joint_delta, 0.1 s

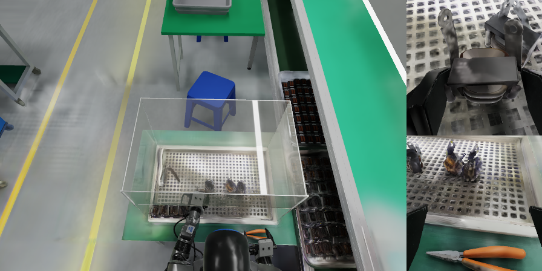R joints 50 -13 12 -44 7 -3 5, 158 -139 128, 94 15 -32, 15 -99 -2, 82. L joints -13 13 -12 -12 -12 39 10, 330 85 48, 85 -20 -49, -23 -97 0, 55. Camera 5 59 1163, 50 2 -87, 3 -100 -1

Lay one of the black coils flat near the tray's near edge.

L501526490503504483476480
